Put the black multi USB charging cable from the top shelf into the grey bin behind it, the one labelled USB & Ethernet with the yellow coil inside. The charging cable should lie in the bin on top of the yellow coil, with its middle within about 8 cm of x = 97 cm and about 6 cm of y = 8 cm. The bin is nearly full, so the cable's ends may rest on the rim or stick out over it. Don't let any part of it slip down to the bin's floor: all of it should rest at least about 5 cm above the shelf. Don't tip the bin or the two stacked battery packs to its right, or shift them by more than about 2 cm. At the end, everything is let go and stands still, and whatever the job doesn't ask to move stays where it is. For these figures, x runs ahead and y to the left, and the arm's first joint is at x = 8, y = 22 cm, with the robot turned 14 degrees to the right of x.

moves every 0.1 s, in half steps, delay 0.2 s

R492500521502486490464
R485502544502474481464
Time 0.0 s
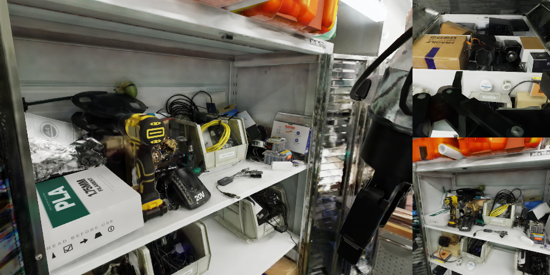C512 R550551319495597524422511438089e646470228

R477502566504462472468
R467500581504456470478
R462500590503454468487
R459500594502454466500
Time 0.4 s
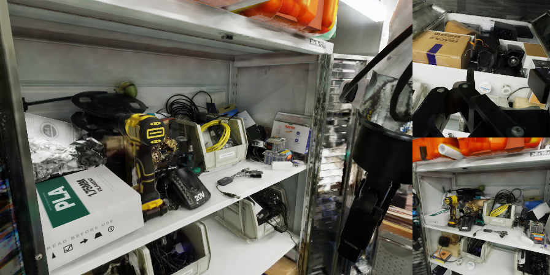C512 R549552324501596527433521429057e641466233

R459500594504452465500
R458498594504452465500
R459498592504452465500
R458498590504452465500
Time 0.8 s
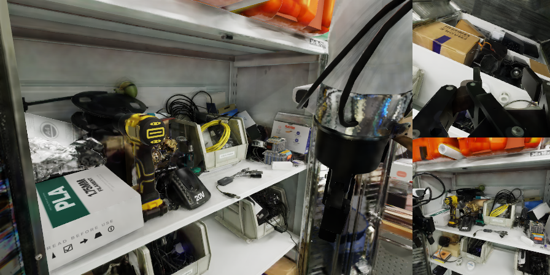C512 R546552335511595530455532416054e630460243

R460498589504452465500
R461496588504454465500
R464496589504454465500
R464496589504454465500
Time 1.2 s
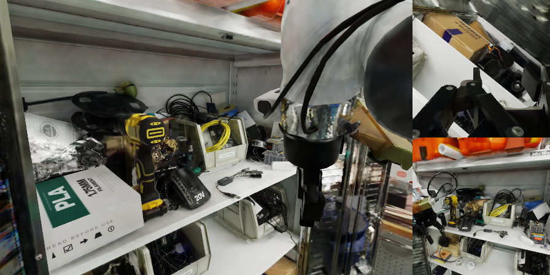C512 R541553347518591536482540410054e621456254

R466494588503454463500
R468494588503454463500
R468494588503454463500
R468494588503456463500
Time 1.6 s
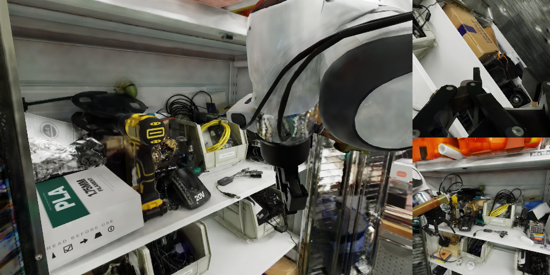C512 R537554358523587544509543410054e614455264

R468492588503456463500
R468492588503456463500
R468492588505456463500
R468492588506454464500
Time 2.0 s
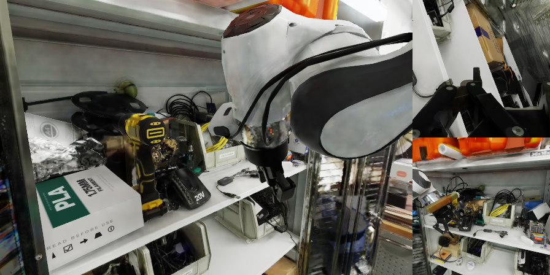C512 R534554368526582550533541415054e609456272

R468492588506454464500
R467492586504454465500
R465494587504454465500
R464494589505454467500
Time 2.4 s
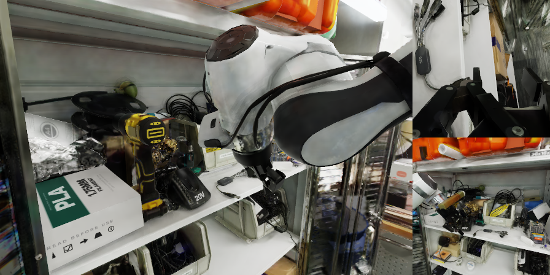C512 R530554380528575560561535429054e604458280

R462496590505454467500
R460498591505454467500
R468498570503466479500
R469498567502468481500
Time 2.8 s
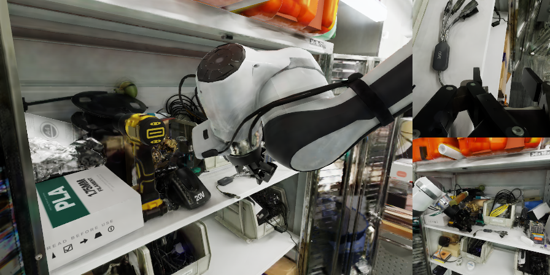C512 R526554390526569568580523445054e600460286

R471494562502470481500
R471492562502468481500
R476492548503476488500
R479494545502480490500
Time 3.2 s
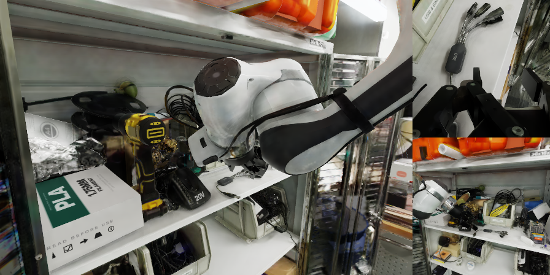C512 R523555398524565572589515457054e598462291

R482494541502482490500
R481492540502482490500
R481492540502482490500
R482494537501482493500
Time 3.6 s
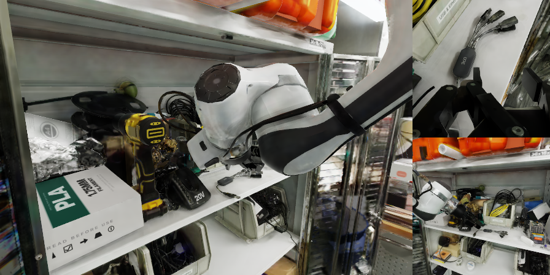C512 R522555402522564574593510464054e597463293

R482494537501484493500
R484494536501484493500
R486494531502488495500
R488494526501490497500
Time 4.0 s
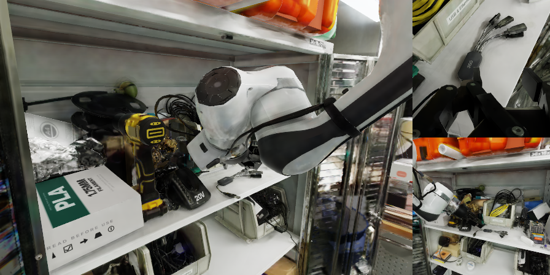C512 R521555405520562576595506470054e597463295

R490494520502492499500
R489492518500494500500
R490492518
R490492518
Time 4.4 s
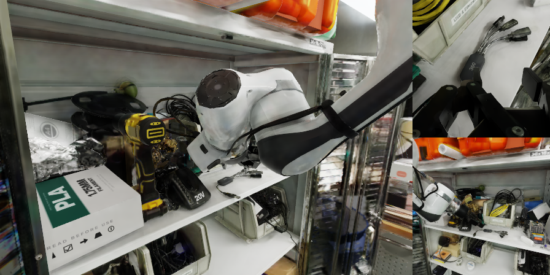C512 R520555406519562576596505472054e597464296

R493494514
R495496509
R497498503
R498500501
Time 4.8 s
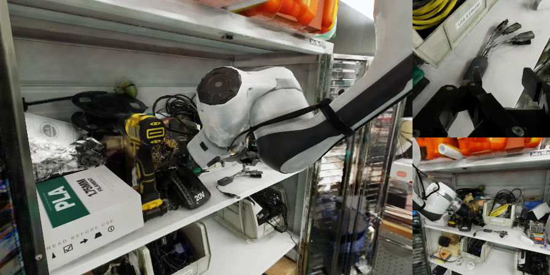C512 R519554408517562576596505474054e596464296

hold
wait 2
R491520519
R484536536
R479550549
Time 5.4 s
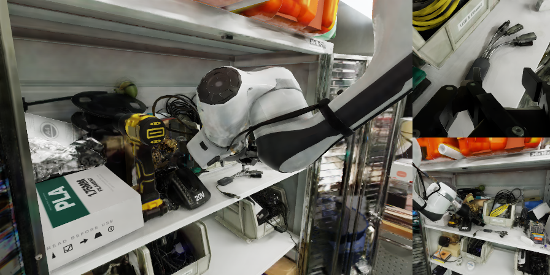C512 R519554408517562577597505475054e596465298

R477550550
R479548545
R481540535
R486530526
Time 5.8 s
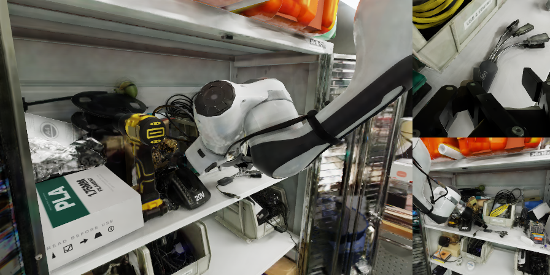C512 R517561415517562576597503475054e593468303

R488524521503504505500
R490518516504504505500
R492512510504504505500
R493512508503504505500
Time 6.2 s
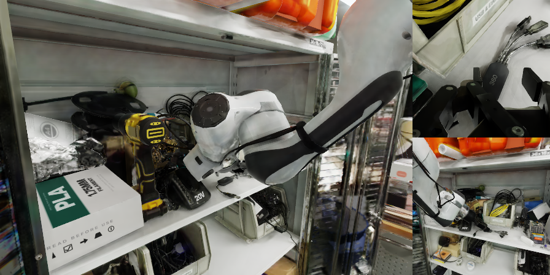C512 R516565418517562576597503476054e591472307

R494512507503504505500
R495512509503504505500
R494512507503502505500
R495510504503502505500
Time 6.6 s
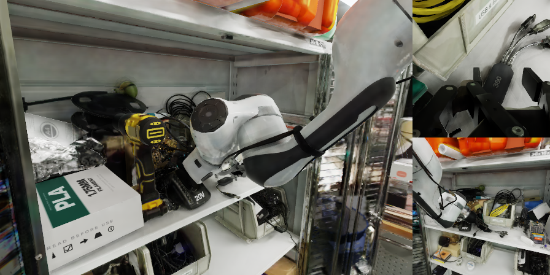C512 R516567420517562576597503475054e590473309

R495506503503504505500
R496502500503504505500
R496498500503504503500
R495498498503504503500
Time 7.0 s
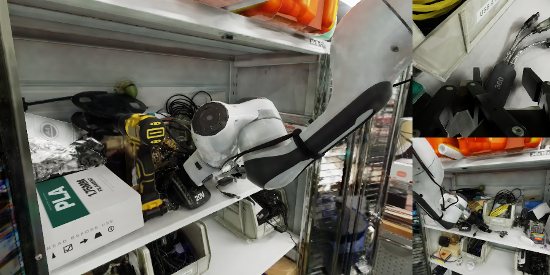C512 R516569420517562576597503476054e590474309

R497498497503504503500
R497500497
hold
hold
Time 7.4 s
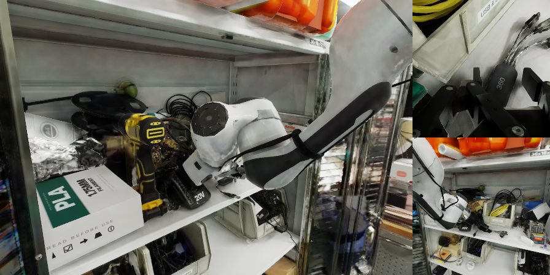C512 R515569420517562577597505475054e590474310

hold
R503498501
R504498500
R504498500
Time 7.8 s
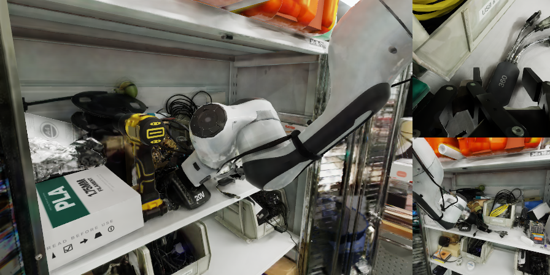C512 R515569420517562577597505475054e589474309

hold
hold
hold
hold
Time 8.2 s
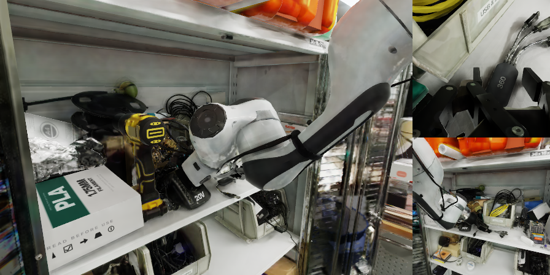C512 R515569420517562577596505474054e589474309

R500500500500500500460
R500500500498500501460
R500500500498500501460
R500500500498500501460
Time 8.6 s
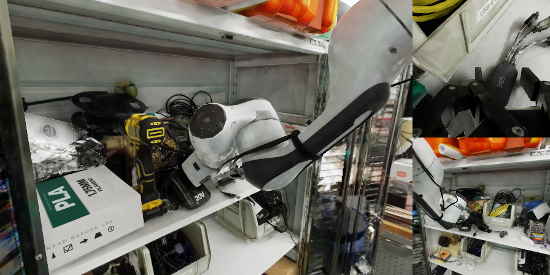C512 R515569420518561577596505474040e589474309

R499502498498500501469
R499502498498500501471
R499502498498500501471
R499502498498500501471
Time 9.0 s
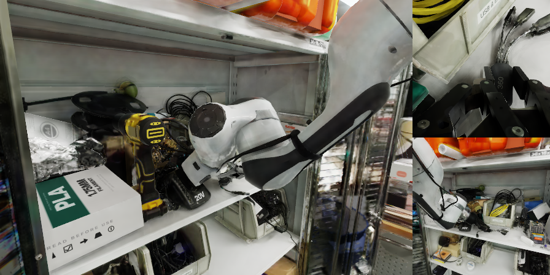C512 R515568420518561577596505474030e590473309

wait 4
R509498487
R520496476
R535480457
R552464441
R551422448504494500490
R545382464510488502490
R541360483517480503490
R538354496522472501490
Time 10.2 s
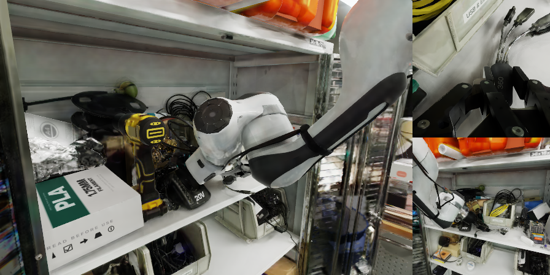C512 R518562416517560578597506474030e593469304

R538374500524470500490
R536398501522472499490
R531438495514480498490
R524468489507488497490
